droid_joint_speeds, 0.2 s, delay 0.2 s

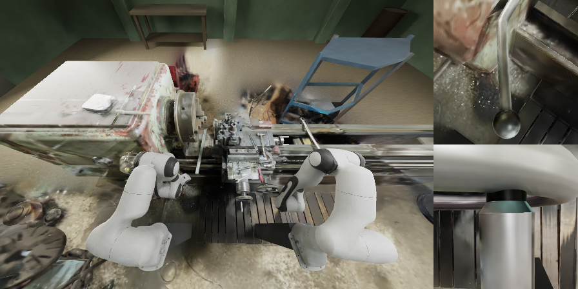R joints -6 61 7 -153 0 212 44, 256 -410 -158, -2 10 -99, -2 -99 -10, 9. L joints -12 71 2 -129 -6 204 4, 368 406 -232, 7 5 -100, 57 -82 -1, 7. Camera 62 85 962, 53 0 -85, 0 -100 0

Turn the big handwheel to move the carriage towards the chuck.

[0.07, 0.03, -0.01, 0.03, 0.04, 0.01, 0.04, 0.91, 0.00, 0.00, 0.00, 0.00, 0.00, 0.00, 0.00, 0.89]
